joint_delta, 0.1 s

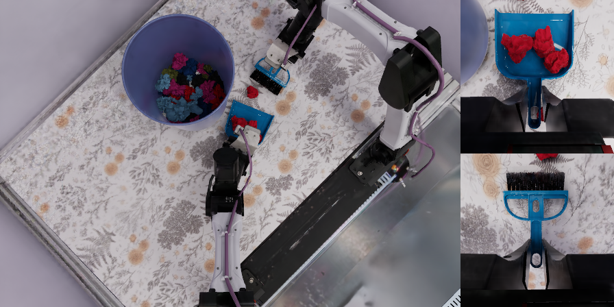R joints -6 120 99 -75 -26 -108, 392 -297 74, -5 45 -89, 98 19 4, 18. L joints -43 105 55 4 15 17, 296 -16 30, 32 -65 -69, -91 -41 -3, 21. Camera 271 37 970, 3 -3 -100, -70 -72 0

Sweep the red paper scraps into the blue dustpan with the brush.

R500500498485497499482 L501502496511511492479
